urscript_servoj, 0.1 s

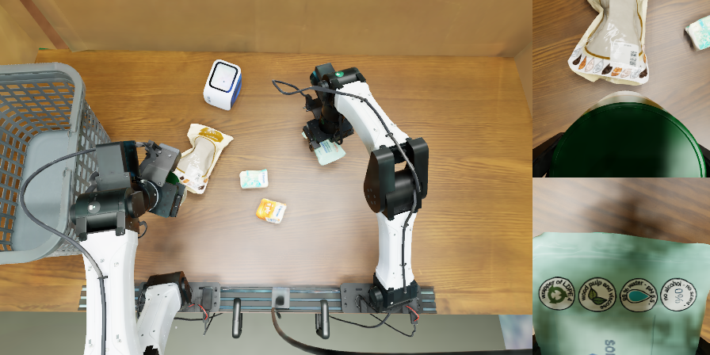R joints 17 133 113 -77 0 -8, 409 -122 72, -8 -2 -100, 39 -92 -1, 70. L joints 9 58 61 -68 9 25, 226 257 223, 43 -9 -90, -29 -96 -4, 68. Camera 11 48 914, 33 -1 -94, 1 -100 1
servoj([0.3013, 2.3127, 1.9750, -1.3516, -0.0083, -0.1329]) # right
rq_move(70) # right
servoj([0.1590, 1.0135, 1.0663, -1.1944, 0.1643, 0.4390]) # left
rq_move(78) # left

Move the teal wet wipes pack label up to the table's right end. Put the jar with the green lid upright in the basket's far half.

servoj([0.1194, 2.2368, 1.8726, -1.3336, 0.0013, -0.2626]) # right
rq_move(84) # right
servoj([0.3152, 1.1430, 1.3664, -1.3137, 0.1426, 0.4603]) # left
rq_move(93) # left
